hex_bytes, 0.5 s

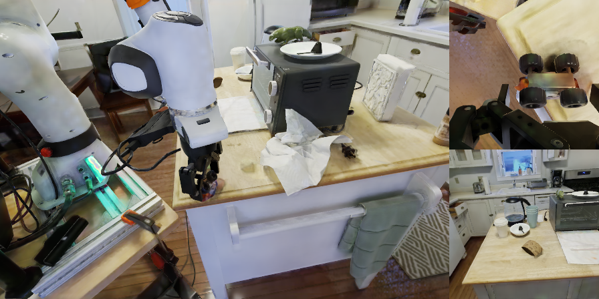R -75 373 358, -1 100 -1, 36 1 93, 88. Camera 404, -6 60 80, 100 9 0

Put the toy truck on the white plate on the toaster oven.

7FE7FF7FA800800800001
